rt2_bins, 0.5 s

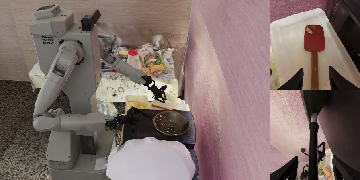R 445 -194 316, 85 49 -17, -24 8 -97, 53. L 626 110 246, 69 -29 -66, -38 -92 0, 40. Camera 528 -1548 1473, -7 82 -56, 100 8 0

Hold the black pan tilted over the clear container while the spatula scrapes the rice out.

1 128 128 128 128 128 128 102 128 128 128 128 128 128 141
